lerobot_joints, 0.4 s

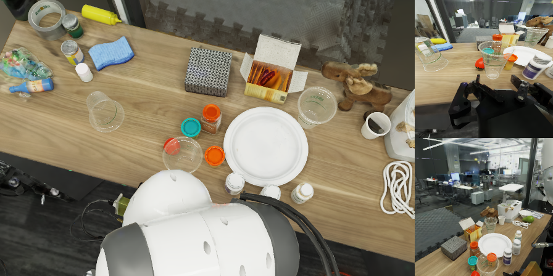R joints 8 44 26 -147 -143 98 -12, 442 193 44, 91 -8 -40, -9 -100 -1, 81. Camera 259 62 1082, 28 8 -96, 26 -97 0
{"j1.pos": 8.1, "j2.pos": 44.0, "j3.pos": 25.9, "j4.pos": -147.5, "j5.pos": -143.0, "j6.pos": 97.7, "j7.pos": -11.8, "grip.pos": 99}

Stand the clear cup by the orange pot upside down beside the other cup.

{"j1.pos": 6.9, "j2.pos": 44.8, "j3.pos": 23.6, "j4.pos": -143.2, "j5.pos": -145.8, "j6.pos": 101.5, "j7.pos": -13.7, "grip.pos": 100}
